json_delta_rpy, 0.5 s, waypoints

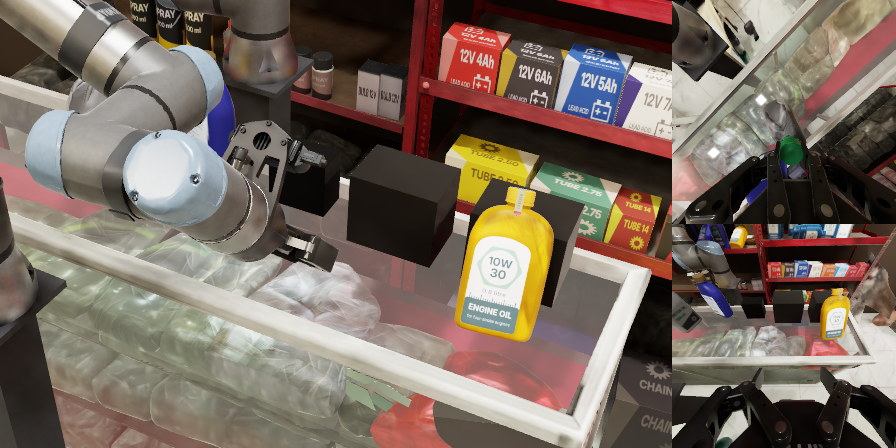R 451 -327 229, 0 67 -74, 100 0 0, 87. L -47 -7 201, 0 0 -100, -73 68 1, 34. Camera 838 -1043 894, -33 72 -61, 90 44 3

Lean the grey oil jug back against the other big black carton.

{"right": {"position": {"x": -0.2, "y": -0.2, "z": 0.0}}, "left": {"position": {"x": -0.1, "y": -1.0, "z": 15.7}, "rotation": {"roll": -0.1, "pitch": 0.0, "yaw": 0.0}, "grip": 0.00}}
